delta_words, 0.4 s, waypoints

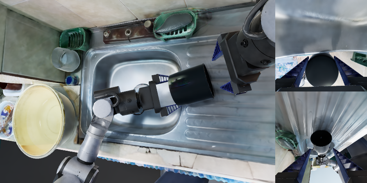R -15 557 102, -40 91 -9, 23 0 -97, 78. L -154 699 70, 91 36 21, -22 -1 97, 91. Camera 696, -42 90 10, 91 42 0

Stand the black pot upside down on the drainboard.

R up 1 tipaway 0 open 1 L right 13 up 21 away 2 cw 2 open 1
